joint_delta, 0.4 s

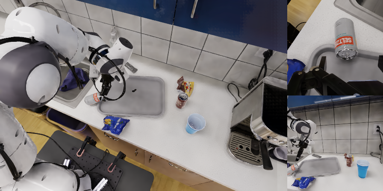R joints 6 15 -3 -128 32 124 37, 468 120 262, -25 42 -87, 86 51 0, 87. Camera 86 -300 1003, 49 21 -84, 39 -92 0

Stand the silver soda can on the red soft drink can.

R513560526476555583463500
